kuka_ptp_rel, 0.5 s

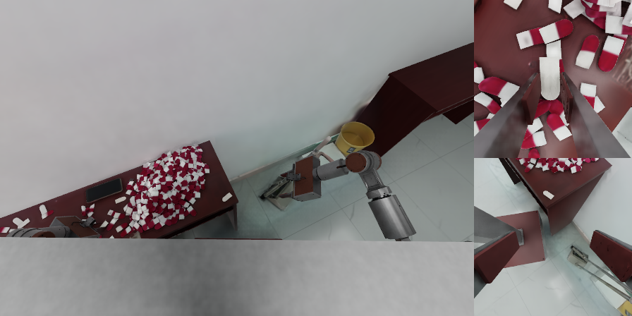R joints 112 -71 -109 -84 56 84 -63, 389 -183 199, 9 56 -82, 99 -17 -1, 84. L joints -52 -51 97 -99 -41 36 24, 249 609 42, 31 -17 -94, -50 -87 0, 21. Torso joints 280. Base. Camera 63 -1 974, 51 1 -86, 1 -100 -1

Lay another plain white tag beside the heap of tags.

L: PTP_REL {A1 -2.10, A2 -2.48, A3 -0.14, A4 -1.90, A5 2.11, A6 3.43, A7 -0.58}
L: GRIP(19.2)
